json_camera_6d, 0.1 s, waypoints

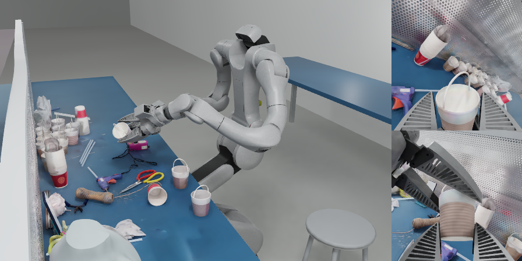R -293 22 1780, -68 40 -61, -72 -50 48, 60. L -310 2 1733, -84 29 46, -8 -90 43, 84. Base. Camera 818, 0 -94 -34
{"right": {"position": [-0.293, 0.022, 1.780], "rotation": [0.112, -0.769, -0.630, -0.725, -0.497, 0.477], "gripper": 0.060}, "left": {"position": [-0.310, 0.002, 1.733], "rotation": [-0.544, -0.326, -0.773, -0.076, -0.899, 0.432], "gripper": 0.084}, "base": [0.000, 0.000, 0.000]}

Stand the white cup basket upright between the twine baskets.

{"right": {"position": [-0.293, 0.022, 1.780], "rotation": [0.118, -0.769, -0.628, -0.723, -0.500, 0.477], "gripper": 0.058}, "left": {"position": [-0.311, 0.002, 1.732], "rotation": [-0.546, -0.339, -0.766, -0.072, -0.892, 0.445], "gripper": 0.076}, "base": [0.000, 0.000, 0.000]}
